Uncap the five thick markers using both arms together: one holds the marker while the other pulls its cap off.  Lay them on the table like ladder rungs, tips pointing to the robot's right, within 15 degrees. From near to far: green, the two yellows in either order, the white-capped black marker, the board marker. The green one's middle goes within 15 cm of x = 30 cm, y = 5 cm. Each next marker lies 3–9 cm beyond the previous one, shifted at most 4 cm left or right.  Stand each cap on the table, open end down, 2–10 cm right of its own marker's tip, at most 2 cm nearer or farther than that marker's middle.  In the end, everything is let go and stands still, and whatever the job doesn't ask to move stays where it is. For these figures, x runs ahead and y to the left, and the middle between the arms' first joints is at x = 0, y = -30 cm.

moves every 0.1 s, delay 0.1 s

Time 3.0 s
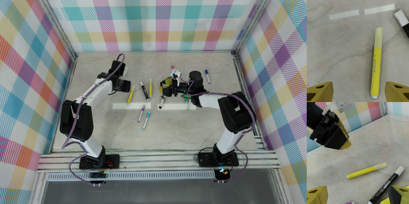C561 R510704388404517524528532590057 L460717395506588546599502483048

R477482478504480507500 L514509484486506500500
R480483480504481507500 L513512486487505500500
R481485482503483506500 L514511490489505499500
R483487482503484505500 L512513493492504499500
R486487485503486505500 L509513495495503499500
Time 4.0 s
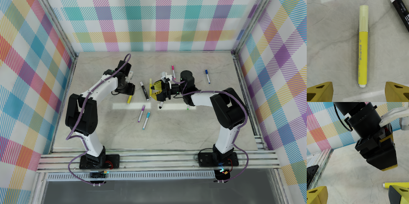C561 R499701377401509495498532595057 L464723392507594533597500477048

R497488502504498503500 L504500507502501498500
R497488502504498503500 L504499507502501498500
R497489502504498503500 L504499506
R497489502504498503500 L503500504
R497489502503498502500 L503501503
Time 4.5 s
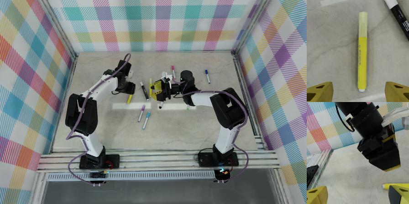C561 R499701377400508495498531595057 L465722393508593535597500478048

R498490502503498502500 L503501503
R498490502503498502500 L503501502
R497490502503498502500 L503501502
R497490501503498502500 L503501502
R497490501503498502500 L503501502
R498490502503498502500 L503501502
R498490502503498502500 L503501502
R497490502503498502500 L502501502
R497490501503498502500 L502501502
R497490502503498502500 L502501502
R498490502503498502500 L503500502
R498490502503498502500 L503500502
R497490502503498502500 L502500502
R497490501503498502500 L502500502
R497490501503498502500 L502500502
R498490502503498502500 L502500502
R498490502503498502500 L502500502
R498490502503498502500 L502500502
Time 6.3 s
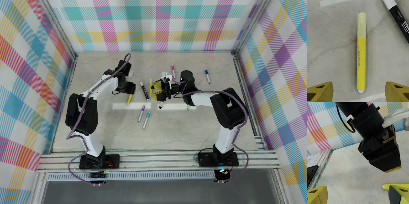C561 R499701377400508495497530595057 L465723393509593535597499477048

R497490501503498502500 L502499502
R497490501503498502500 L501498502
R498492501502498502500 L501497502
R498493501502498502500 L501497502
R498493501502498502500 L501497502
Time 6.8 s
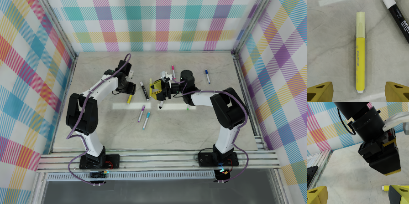C561 R499700377400508495497530595057 L466723393509593534597499477048

R498493500502498502500 L502510498
R498493501502498501500 L504522495502501499500
R498494501 L503537491
R498494501 L502546488499501500500
R499495500 L504536494
R499495500 L505529503
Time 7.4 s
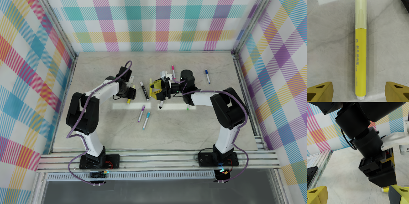C561 R499699377400508495497529596057 L465734391509594534597499476048

R499495500 L504525507
R498496499 L503521506
R498495499 L502520502
R499495500 L500516500
R499496500 L500515499
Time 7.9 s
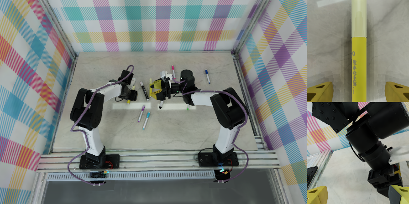C561 R499699377400508495497529596057 L467742394510593536597498476048

R499496500 L499516497
R498496499 L498516496498500501500
R499495500 L496517491496500501500
R499496500 L496517487494500502500
R499495500 L495517484493500502500
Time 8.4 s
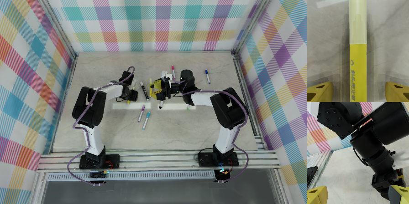C561 R499699377400508495497529596057 L467745395511593536597498476048

R498495499 L495517481492500502500
R498495499 L493520478491500503500
R499496500 L493522475490500503500
R499495500 L493522475490500503460
R499496500 L492522475490500503460
R498496500 L493522475490500502472
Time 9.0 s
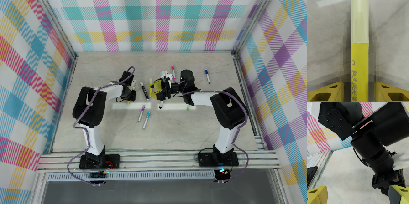C561 R499699377400508495497529596057 L467745395510593536597499476014

R499496500 L493522475489500503486
R499495500 L494522475489500503486
R499495500 L494522475489500503486
R498496499 L495508482493500502490
R498495499 L497495489497500500490
R498495499 L498486493499500500490
R497495499501497501500 L499472492
R497495499501497501500 L500458492500500500490
R497495499501497501500 L500446494502500499490
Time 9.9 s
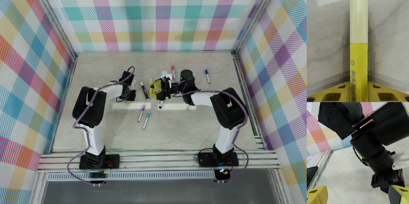C561 R498699377400507494497529596057 L467744394510593534597499476014

R497496499501497501500 L495443486501503497490
R497497500501497501500 L490448475497506496490
R497498500500497501500 L490460468497512493490
R497500500 L491468469499517490490
R498500501 L496473473504520488490
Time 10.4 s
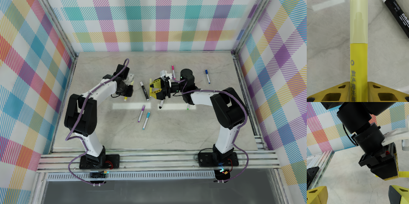C561 R498698377401507493495528596057 L465725391519591536594493468014

R498499501500497501500 L501480473506522488490
R498498502500497501500 L504483471507524487490
R498498502 L506481472510525486490
R499498502 L506479474513525486490
R499499502500498501500 L508477475516525486490
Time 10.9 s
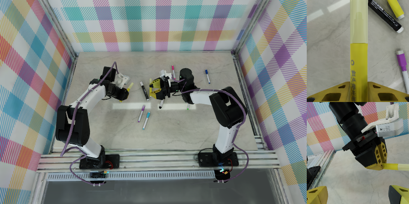C561 R498698377401506491493528596057 L462721382541585533582482445014

R497500505500494502500 L509477475518524486490
R495501508499491503500 L509477475519523486490
R491502505499488504500 L509477475520523486490
R489502500499486503500 L509476475521522487490
R483500498501489503500 L509477475522521487490
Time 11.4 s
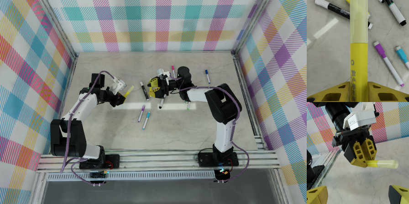C561 R495700379402504482484529594057 L462716375560572535565483426014

R476497497502492503500 L509478475522520488490
R469498492500495502500 L509480477521517489490
R465500488498497500500 L509482479519515491490
R474501492 L508485484514511493490
R477501497498502499500 L506492489508507496490
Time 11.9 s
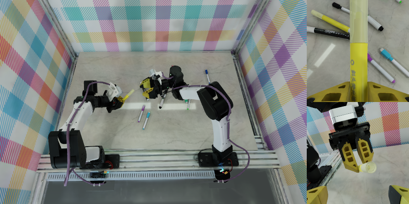C561 R484699375405501470472526592057 L463711368574556536547494412014

R479503503497504498500 L505498492503504498490
R479505504496505498500 L503503492
R483507504496505497500 L503503492
R485508503495504497500 L503503492
R486507504496505497500 L503502493
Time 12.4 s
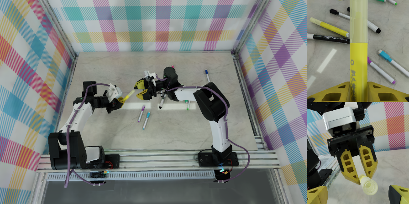C561 R479698373405501470471526592057 L463711368575555536545497411014

R486506505496505498500 L503501493
R486507504496504498500 L503501493
R486506504496504498500 L503501493
R490504503498503499500 L503501493
R494501502499501500500 L503501493
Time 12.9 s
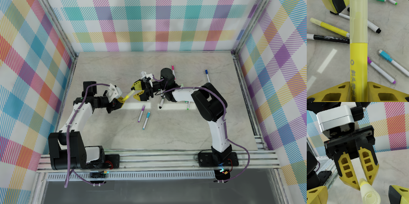C561 R475698372404501471472527592057 L463711368575555536545497411014

R496501503 L503501493
R496501504 L502499495
R496502504 L502497497
R496502504 L501495499
R497502504 L501496499
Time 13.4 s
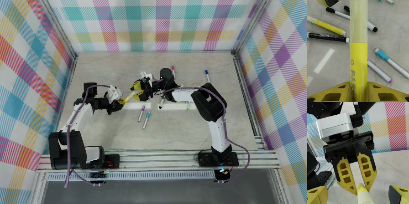C561 R474698372404501470472526592057 L464712367576555535544495410014

R497502504 L501496499
R497502504 L501496499
R497502504 L501496498
R497502504 L501496498
R497502503 L501496498
R498502502 L500497499
R498500502 L500498499
R498499502 L500498499
R498499501 L500498499
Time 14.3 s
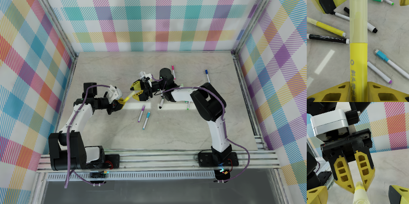C561 R474699373404501470472528592057 L464712367576554535544496410014

L500498499
L500498499
L500498499
hold
hold
hold
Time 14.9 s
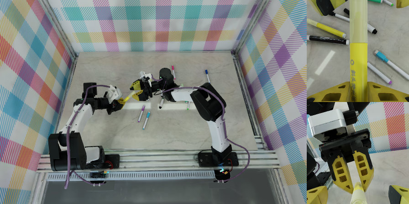C561 R474698373404501471472528592057 L464711367577554535544496410014

hold
hold
hold
hold
R501500500501500500460
R501500500501500500460
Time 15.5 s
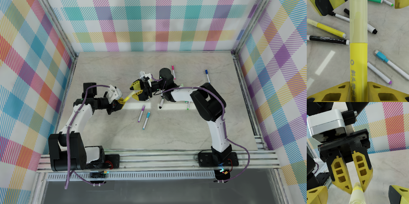C561 R473698373404501472473528592038 L464711367577554535544496410014

R501500500500500500464
R501500500500500500483
R501501500500500500488
R501500500500500500488
R501500500500500500488
R503494505503502502490 L498508496496499503490
R505487510505503504490 L494515493492497504490
R509478515508505506490 L490525487487495507490
R511469519510507508490 L485535483483493510490
R515458525514509511490 L481544476478491513490
R519448530517511514490 L477553469473490515490
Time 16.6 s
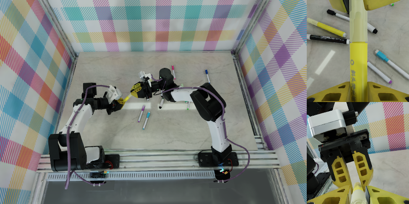C561 R473698373404501471473528592013 L464711367576554536544496411014

R518442533518513515490 L476558465469490516490
R513436529518513515490 L481556463469492513490
R496457516511510507490 L484534482480497512490
R484480509503509500490 L483517499490501512490
R480494506499508496490 L483508507495502512490
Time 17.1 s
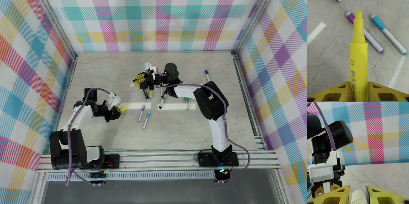C561 R476690384401495484484515598013 L458725358566570525552481417014

R474508508496511490490 L479502514499505513490
R471518513494514486490 L477503516499508515490
R479517514495513487490 L480506511498507513490
R480527514495513484490 L479509509497509514490
R481539514494514480490 L477509508496511515490
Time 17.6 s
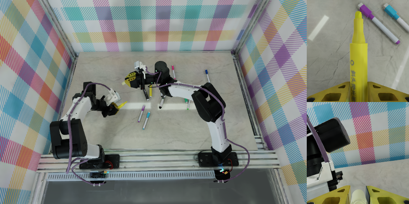C561 R466690386400503495496519598013 L454725364560577522547488413014

R481546511494515476490 L473510511496513516490
R483550506495514473490 L472510511496514516490
R489551501497513471490 L472512507495515516490
R495551500499511471490 L472513505494516516490
R502551498500510470490 L471514504493517515490
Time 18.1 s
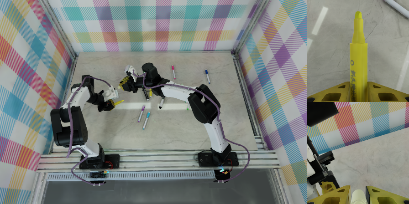C561 R457703388404528510517524596013 L447726370552584515534496406014

R506551496501509469490 L471515503492517514490
R511549493502507469490 L471517501492518514490
R515547490502505469490 L472517499491518513490
R520545488503503469490 L472520497491519512490
R523543487503502468490 L471522497490519511490
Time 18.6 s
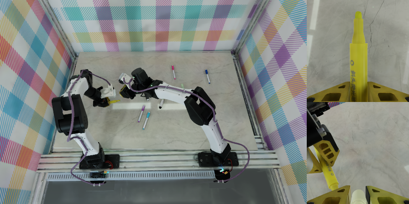C561 R457718386420557520534515593013 L439729376543590505515499401014

R524544488504501471490 L477529494491514510490
R524545488504500473490 L484535491492510508490
R521546492503499480490 L489534490493506506490
R516545496502499487490 L491534491494503505490
R513537498501499492490 L492531492494502505490
